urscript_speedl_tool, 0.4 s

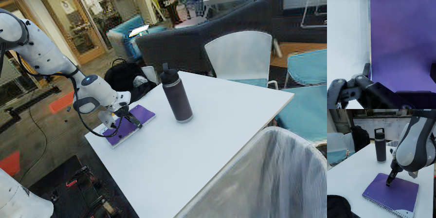R -352 551 821, 15 96 24, -61 -11 79, 88. Camera 563, -19 52 83, 94 34 0

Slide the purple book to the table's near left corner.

speedl(in_tool([0.021, 0.053, 0.005, 0.01, 0.01, 0.00]), a=5)
rq_move(0)
